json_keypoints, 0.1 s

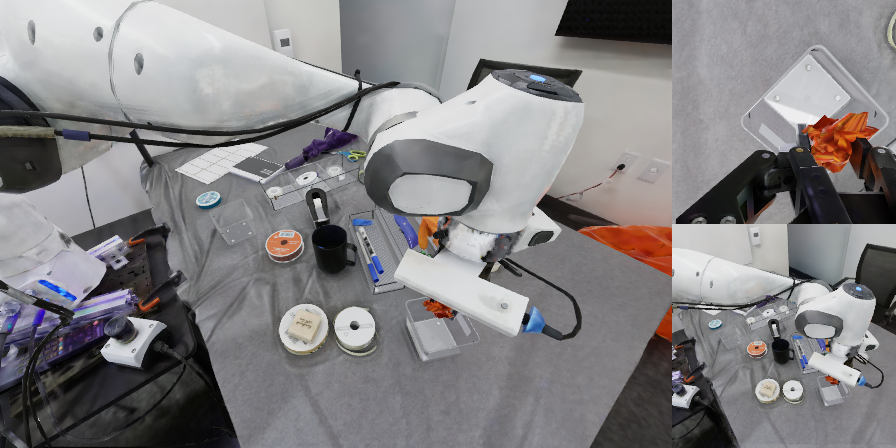R 571 -560 125, 0 0 -100, -32 95 0, 32. Camera 307 -658 536, 40 62 -67, 81 -58 -6
{"arm": {"points": [570.5, -560.4, 244.5, 578.9, -584.9, 124.5, 562.5, -535.7, 124.5]}}

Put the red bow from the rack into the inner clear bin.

{"arm": {"points": [569.8, -561.7, 246.1, 573.3, -571.2, 126.1, 566.9, -552.2, 126.1]}}
